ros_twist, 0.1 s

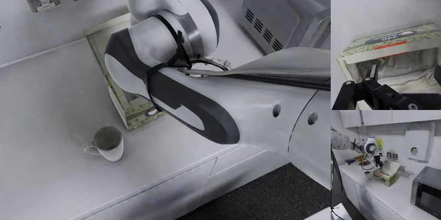R 593 77 190, 13 -5 -99, 14 99 -4, 88. Camera 178 233 785, 46 -20 -86, -40 -92 0

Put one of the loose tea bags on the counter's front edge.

twist: {linear: {x: 0.068, y: 0.030, z: -0.016}, angular: {x: -0.05, y: -0.02, z: -0.03}}
gripper: {position: 0.088}
